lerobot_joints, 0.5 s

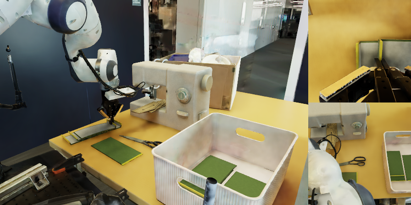R joints 11 53 22 -89 -27 137 -45, 601 340 30, 0 0 -100, -100 1 0, 3. Camera 73 -566 493, 63 70 -33, 75 -66 0
{"j1.pos": 10.7, "j2.pos": 53.2, "j3.pos": 21.9, "j4.pos": -89.4, "j5.pos": -26.6, "j6.pos": 137.5, "j7.pos": -44.9, "grip.pos": 4}

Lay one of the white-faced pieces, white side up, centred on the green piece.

{"j1.pos": 8.3, "j2.pos": 41.2, "j3.pos": 25.0, "j4.pos": -98.8, "j5.pos": -23.5, "j6.pos": 134.9, "j7.pos": -44.7, "grip.pos": 0}
